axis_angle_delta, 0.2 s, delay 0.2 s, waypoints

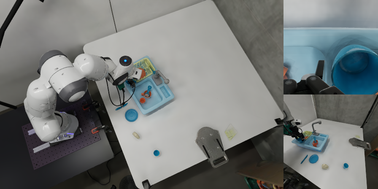R 496 123 135, 0 1 -100, -9 100 1, 79. Camera 380 -343 1449, 11 25 -96, 91 -42 0

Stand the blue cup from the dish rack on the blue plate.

position: 0.4 -0.1 -0.6; rotation: -0.77 -0.10 0.62 0.8; gripper: 3.8
